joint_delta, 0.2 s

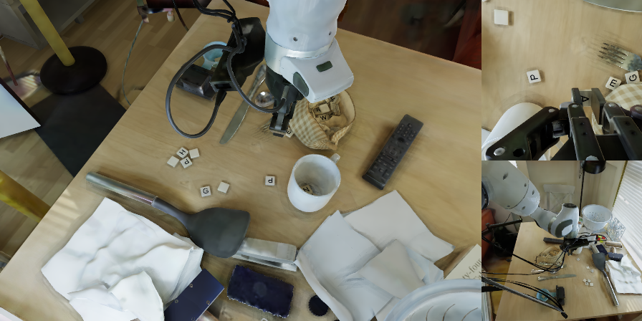R joints -3 32 10 -111 -12 143 -58, 623 72 98, 2 -1 -100, -96 27 -3, 17. Camera 961 -1 596, -47 0 -88, 0 100 0

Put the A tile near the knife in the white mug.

R525505496588537403615483
